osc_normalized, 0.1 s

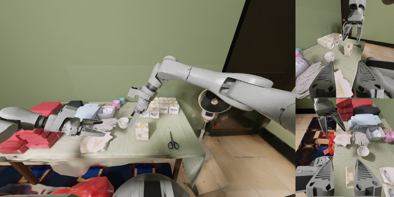R 369 127 192, 0 50 -87, 100 0 0, 95. L 320 294 172, 40 -76 -52, -88 -47 0, 102. Base. Camera -126 24 599, 89 0 -46, 0 -100 0

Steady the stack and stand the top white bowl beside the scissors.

[0.000, 0.000, 0.000, 0.000, 0.000, 0.000, -0.59, 0.000, 0.000, 0.000, 0.000, 0.000, 0.000, -0.70, 0.032, 0.001, 0.001]
